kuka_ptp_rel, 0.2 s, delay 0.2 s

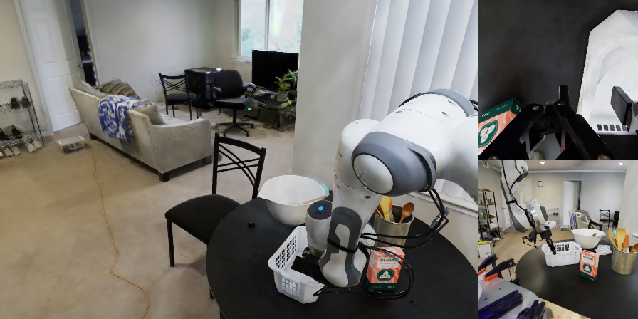R joints 34 51 -25 -122 -17 178 88, 568 46 127, 22 -28 -93, 76 65 -1, 48. Camera -114 534 904, 87 -25 -41, -28 -96 -1

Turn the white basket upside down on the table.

PTP_REL {A1 -0.44, A2 0.89, A3 0.29, A4 0.89, A5 -0.04, A6 -0.15, A7 -0.10}
GRIP(35.5)
